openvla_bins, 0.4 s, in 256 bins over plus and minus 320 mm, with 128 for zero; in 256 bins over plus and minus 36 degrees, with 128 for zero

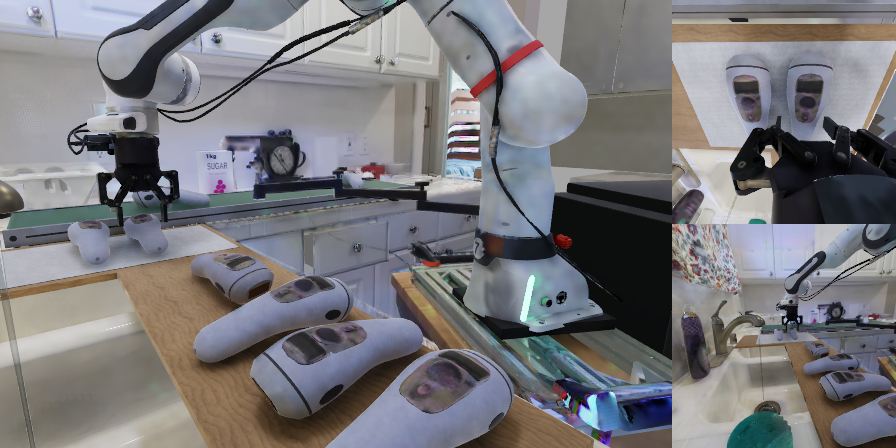R -383 -3 790, 2 99 15, 80 -11 58, 76. Camera 237, 0 -97 -22

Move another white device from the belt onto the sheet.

126 118 141 129 180 146 221
